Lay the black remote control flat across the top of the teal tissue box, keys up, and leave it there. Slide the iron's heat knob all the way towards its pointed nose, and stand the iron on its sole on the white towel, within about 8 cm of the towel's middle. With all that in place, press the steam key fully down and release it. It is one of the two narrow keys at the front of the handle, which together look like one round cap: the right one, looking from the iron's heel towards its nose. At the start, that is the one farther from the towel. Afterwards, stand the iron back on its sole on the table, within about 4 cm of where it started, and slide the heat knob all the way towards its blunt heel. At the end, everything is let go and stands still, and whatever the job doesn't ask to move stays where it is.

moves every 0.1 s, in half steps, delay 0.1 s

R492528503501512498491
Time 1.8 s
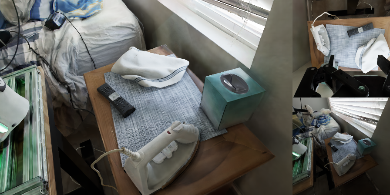C547 R482515358487598486464509593087e379428325

R483558508502524496491
R478576510502532496493
R470592513502536494500
R468596514502540494500
R467592512502538494500
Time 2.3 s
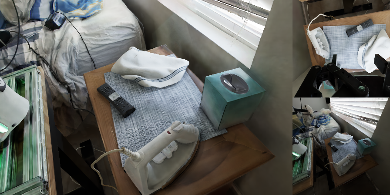C547 R479527359488598488479510597078e380428326

R467592510502540494500
R467592510503542493500
R470586509503540493500
R468590508503542493500
R468592508503542493500
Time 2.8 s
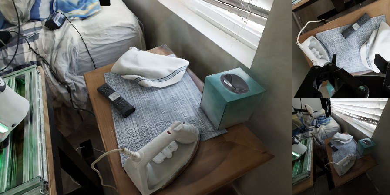C547 R474544362489599491502509600078e381428327

R469588506502540494500
R469590506502542494500
R469590506502542494500
R472586505502542494500
R469590506502542494500
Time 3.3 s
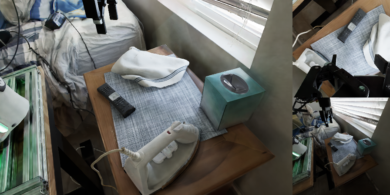C547 R470560364492599494526508596078e385427330

R469592506502542494500
R472588505502540494500
R472590505502542496500
R472592505502542496500
R472588505502540496500
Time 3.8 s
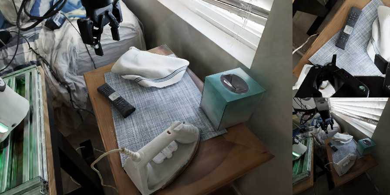C547 R465576366495600497548505587078e394427334

R471592507502542496500
R471590507502542496500
R474586504502538496500
R480564500501528498500
R483556499501524498500
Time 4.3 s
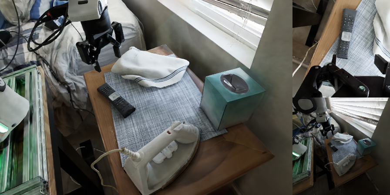C547 R461590368497600499566502575078e408429339

R487546499501522498500
R488542497499520497500
R486538496499518497500
R487532499500514500500
R488526503500512500500
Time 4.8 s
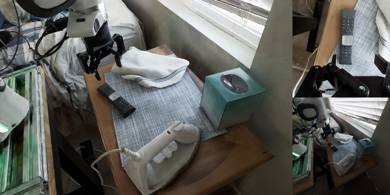C547 R459599368499600500575501566078e419433343

R490522502500510500500
R493520501499510497500
R495520502499510497500
R495518502498508499500
R495512502
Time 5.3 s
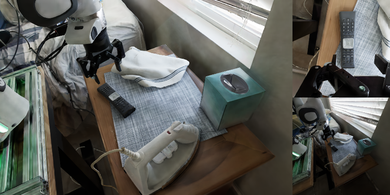C547 R457602369500600500579500562078e424436346

R498508499
hold
hold
hold
hold
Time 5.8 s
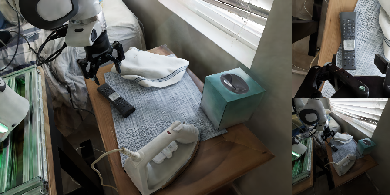C547 R457603369499600500579501561078e425437347

hold
hold
R498530499500498500500
R496560498
R496562498
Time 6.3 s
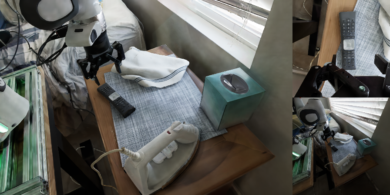C547 R457605369500600500579500561078e427439350

R494582499499496502500
R496592498499494502500
R498578499
R499578497
R502576496
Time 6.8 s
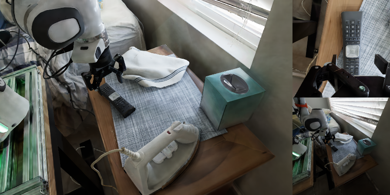C547 R456617369500600500578500563078e437448358

R503566497
R503558497
R503540497
R503522497
R503510497499500497460
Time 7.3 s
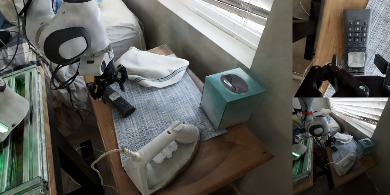C547 R455627369499600500577501564078e445459365

R503502497499500497460
R503500497499500497460
R502498496498500499460
R500500496498498499460
R500500496500498500460
